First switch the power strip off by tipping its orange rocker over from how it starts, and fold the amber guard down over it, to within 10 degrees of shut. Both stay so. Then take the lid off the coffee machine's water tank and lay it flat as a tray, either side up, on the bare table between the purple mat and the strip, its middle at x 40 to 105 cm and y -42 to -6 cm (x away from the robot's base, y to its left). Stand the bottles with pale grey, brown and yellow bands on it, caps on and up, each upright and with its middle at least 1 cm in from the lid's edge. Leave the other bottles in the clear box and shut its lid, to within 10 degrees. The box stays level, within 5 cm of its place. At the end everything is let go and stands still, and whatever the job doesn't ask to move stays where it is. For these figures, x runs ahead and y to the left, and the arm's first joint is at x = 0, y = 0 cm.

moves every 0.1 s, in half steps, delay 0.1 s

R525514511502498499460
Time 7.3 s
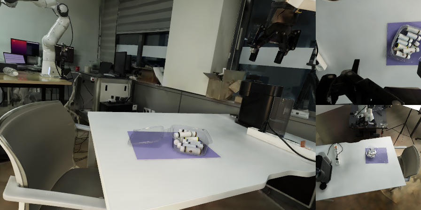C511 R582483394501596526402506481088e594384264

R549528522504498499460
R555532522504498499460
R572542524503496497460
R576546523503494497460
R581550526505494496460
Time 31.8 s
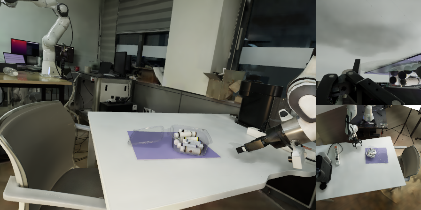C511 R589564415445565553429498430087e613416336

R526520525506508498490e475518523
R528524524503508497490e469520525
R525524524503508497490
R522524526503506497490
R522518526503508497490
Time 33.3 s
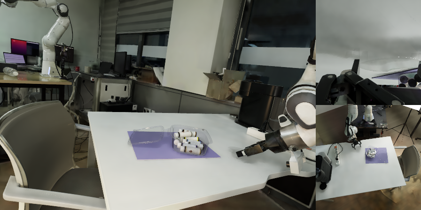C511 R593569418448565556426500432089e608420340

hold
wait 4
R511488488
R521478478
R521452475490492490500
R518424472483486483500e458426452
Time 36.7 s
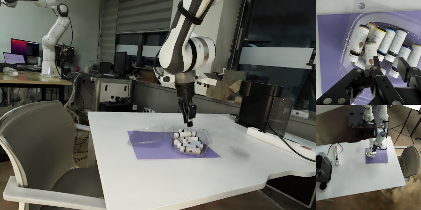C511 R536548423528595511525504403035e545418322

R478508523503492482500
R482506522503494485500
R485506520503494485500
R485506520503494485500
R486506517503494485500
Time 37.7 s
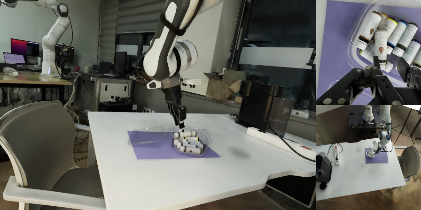C511 R530551426537592513535499406035e538425323

R502496512505502493500
R500496510503502495500
R501498507
R499500506
hold
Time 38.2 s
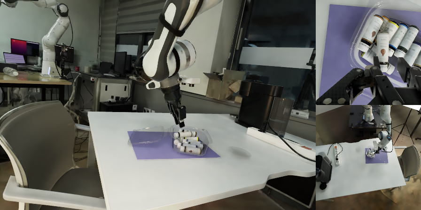C511 R530550427540591514534499406035e538426324

hold
hold
hold
hold
hold
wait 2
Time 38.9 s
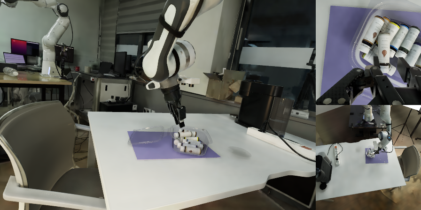C511 R530551427540591514534499406035e538427324

hold
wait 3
R513508503
R524516507
R529528510500502500500
R529536510
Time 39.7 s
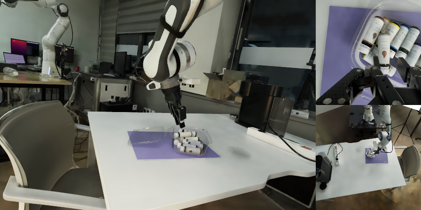C511 R532551428540591513532499405035e539427325

R519534510
R508534509
R499534508
R495532509
R493526511
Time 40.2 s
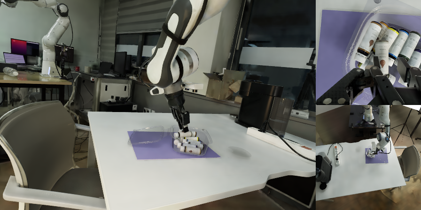C511 R535557427541590511532497405035e539429327

R495524512
R495526512
R495528512
R496530511
R496524511
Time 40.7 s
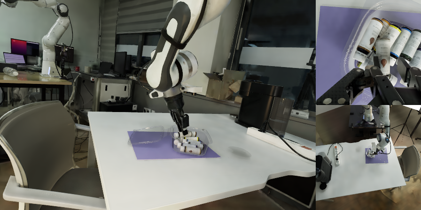C511 R535559427541590512532497405035e538431327

R496518511505500503500
R495514512505500503500
R493510511504500505500
R495510509
R495510509
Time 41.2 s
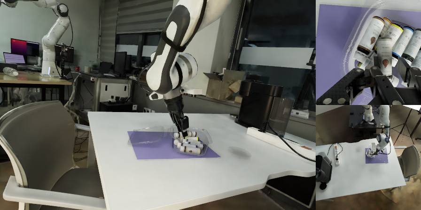C511 R535560428541590512533498406035e538432328

R495510507
R495508504
R496506501
hold
hold
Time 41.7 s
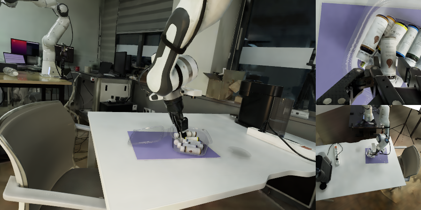C511 R534562429540591513533500406035e538433328

hold
hold
hold
hold
R503498500500500500466
R503498500500500500466
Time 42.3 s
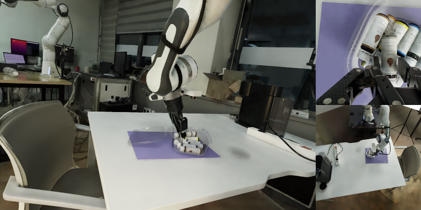C511 R534562429539591513532500405028e538433328

R503498500500500500469
R503498500502498499477
R503498500502498499477
R503498500502498499477
hold
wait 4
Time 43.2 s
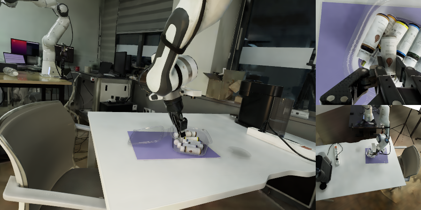C511 R534562429539591514533500405023e538433328

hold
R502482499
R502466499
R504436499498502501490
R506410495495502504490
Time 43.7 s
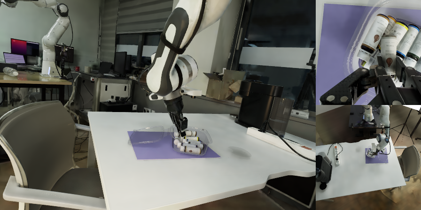C511 R534560430540590515533501406023e539431327

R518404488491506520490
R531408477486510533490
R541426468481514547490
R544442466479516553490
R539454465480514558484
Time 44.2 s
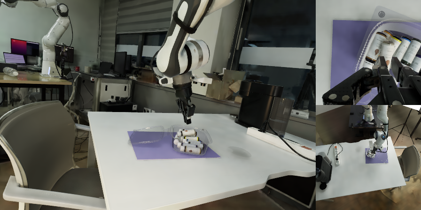C511 R541546432526596510527502404009e547421327

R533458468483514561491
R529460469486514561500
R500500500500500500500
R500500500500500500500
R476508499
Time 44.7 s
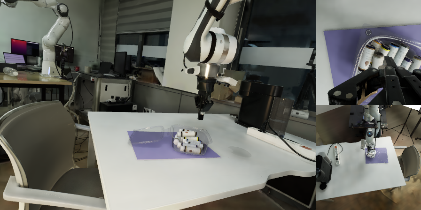C511 R550543431507600503522502402001e561413330

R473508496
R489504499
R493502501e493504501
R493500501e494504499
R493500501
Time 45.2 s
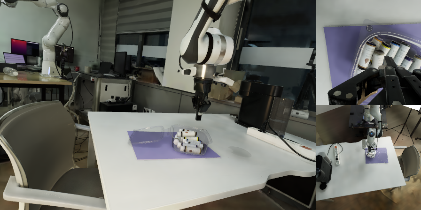C511 R549543430507600504522502403001e560413330

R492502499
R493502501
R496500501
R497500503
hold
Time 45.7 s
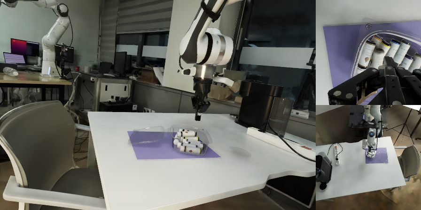C511 R548543430506600504521502402001e559414329

hold
hold
hold
hold
hold
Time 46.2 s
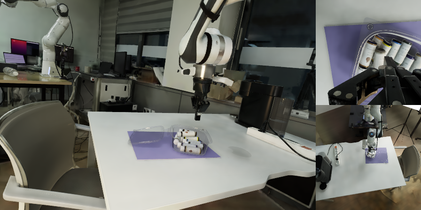C511 R547543431506600503521502402001e559414330

hold
hold
R489506499501502492531
R476512499502504483531
R457522499503506472528
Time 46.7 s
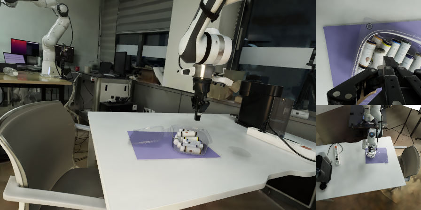C511 R546544430507600503519501402012e557415329

R450528502504506463519
R460524505505504468510
R468524511506502469500
R481520515506502472500
R490516516506504472500
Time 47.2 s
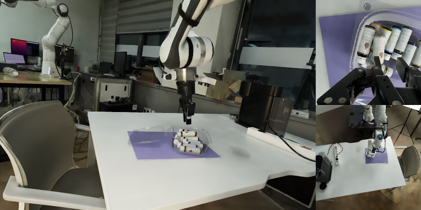C511 R536548429525597503515499401031e546422328

R491512515505504475500
R493510514503502479500
R495508512503500482500
R497508513503500482500
R497508513504500483500
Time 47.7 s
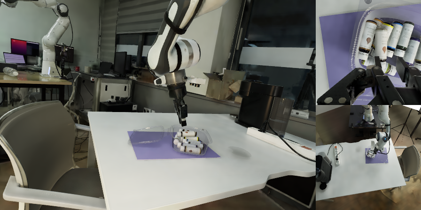C511 R533550429534594503513499401031e541428327

R496508511504500483500
R498506510503500485500
R502504509503500487500
R508502509502498490500
R510500510502498493500
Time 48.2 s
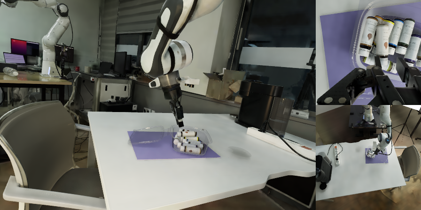C511 R530551430539592504512499401031e538432327

R514498507501498494500
R512498505
R509500505
R505502503
R503502503
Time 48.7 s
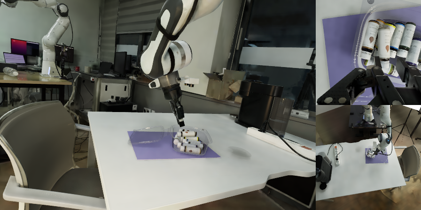C511 R532551430541591504512499401031e538432328

hold
R497502500
R495502497
R495502497
R496502495
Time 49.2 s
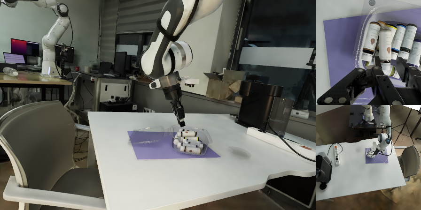C511 R532551431541591504512499401031e538433328

hold
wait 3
R516502500
R528508500502498499500
R537516501
R538524499
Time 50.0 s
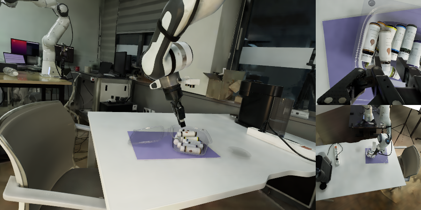C511 R534552431542591504512499401031e539433329

R527530501
R516532500504494502500
R506526501504494502500
R503524500503494503500
R501522502
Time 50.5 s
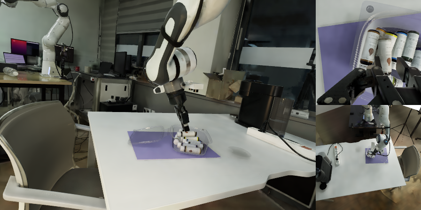C511 R538556430542591504512499401031e539434330

R501522502
R501524502
R503526503
R501526504
R501520504
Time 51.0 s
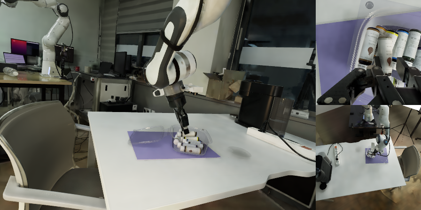C511 R538559430542591504512499401031e539435330

R499514506
R499510506
R498506507
R498506507
R498506507
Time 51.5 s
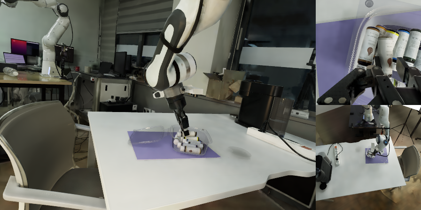C511 R538560430542591504513499401031e539436330

R500506503
R500506500
R500506500
R502504499
R502504499
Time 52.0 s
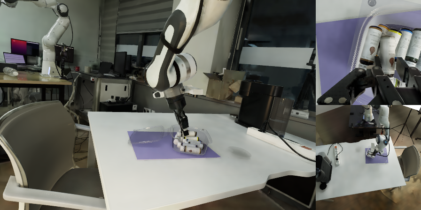C511 R538560431541591506513500401031e539436330

R502504499
hold
hold
hold
R500502497500500500469
R500502497500500500469
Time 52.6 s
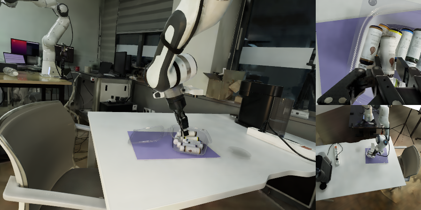C511 R538561431541591506514501401025e539436330

R500502497500500500472
R502500496499500498477
R500500497499500498477
R500500497499500498477
hold
hold
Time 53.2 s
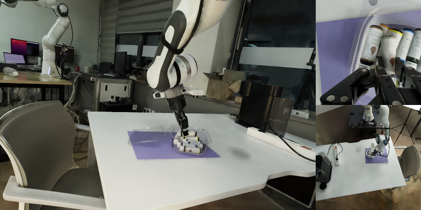C511 R538561431541591506514501401023e539436330

hold
hold
hold
hold
R500484497
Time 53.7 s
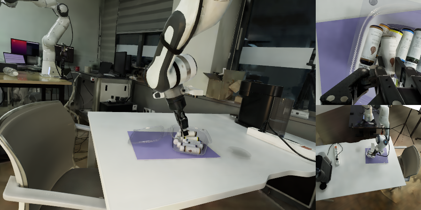C511 R538561431542591506514500401023e538435330

R500468497
R502438496498502501490
R503410497498502504490
R513398494497504521490
R525398490496508537490
R540412483495510548490
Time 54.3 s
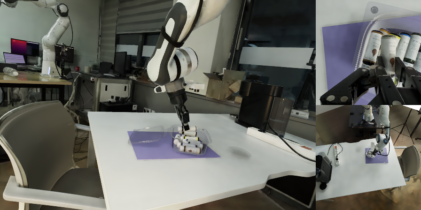C511 R540551432535593504512500401023e543429329

R548428483496510555490
R546440480497510559490
R540446480498508561490
R537446479500508560490
R536442481503508560490
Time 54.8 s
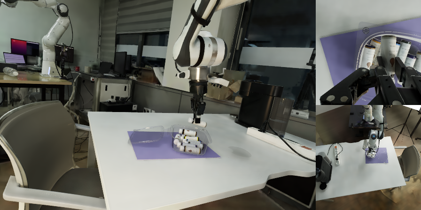C511 R549545430506600499505499400023e557417330

R538442484504508559490
R545442486504508559490
R552444488506510557490
R559446487506510555490
R565450485506510555490
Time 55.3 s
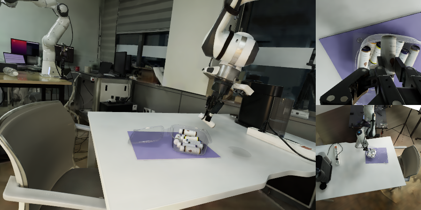C511 R559541428471596500498500400023e574410332

R567452484506508555490e608470489
R573454484509510555490e606478490
R577454486509510555490
R581454488509510555490
R582456489508510553490
